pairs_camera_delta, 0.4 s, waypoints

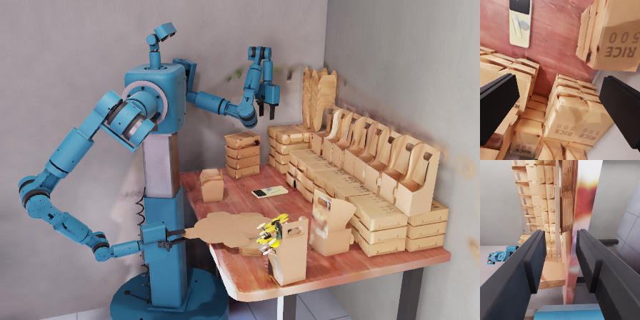R -221 289 1748, 89 -15 44, -1 94 34, 28. L 130 -218 2236, 0 94 35, -58 -28 76, 72. Camera 896, 0 -94 -34

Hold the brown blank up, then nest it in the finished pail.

R: position x=+53 y=-8 z=+22 rotation rx=+0.1 ry=+11.1 rz=+4.1 grip=-1 | L: position x=+0 y=+0 z=+0 rotation rx=+0.1 ry=+0.0 rz=+0.0
